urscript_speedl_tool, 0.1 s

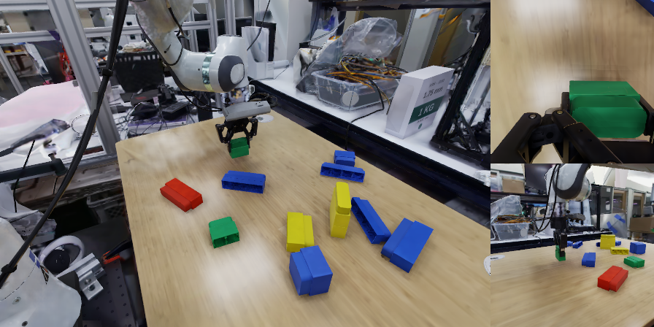R -41 418 729, 0 100 -1, -94 0 -35, 63. Camera 474, -2 55 83, 100 4 0

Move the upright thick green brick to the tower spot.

speedl(in_tool([0.113, -0.037, 0.033, -0.01, 0.00, -0.51]), a=5)
rq_move(186)
